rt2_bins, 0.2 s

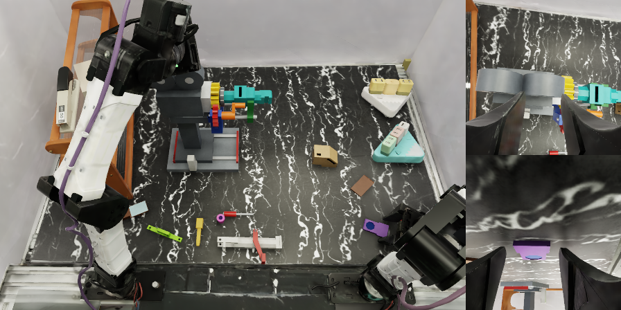R 142 -373 15, 9 25 -97, -93 37 1, 59. L 380 134 406, 86 2 -51, 9 -99 11, 37. Camera -172 -4 921, 52 4 -85, 2 -100 -4

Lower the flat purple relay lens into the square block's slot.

0 128 127 128 128 128 128 82 128 128 128 128 128 128 148
